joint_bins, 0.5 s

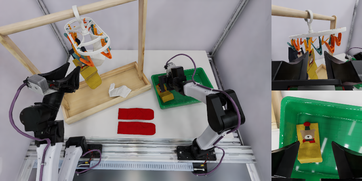R joints 17 99 55 -4 0 -2, 403 -180 60, 66 21 -72, 32 -95 2, 86. L joints 6 27 40 18 24 -14, 224 255 453, 81 -32 49, -37 -93 0, 39. Camera -121 8 864, 51 2 -86, 2 -100 -1

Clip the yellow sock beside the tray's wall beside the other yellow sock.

128 121 122 122 121 120 255 128 128 128 128 128 128 115
